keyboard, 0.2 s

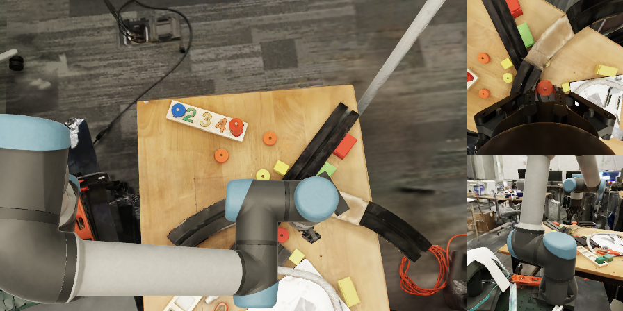R 145 1068 129, 0 100 0, 50 0 -86, 35. Camera 1181, 0 97 25, 100 0 0

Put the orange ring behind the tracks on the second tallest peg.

> d1 f2 s2 q1 x35
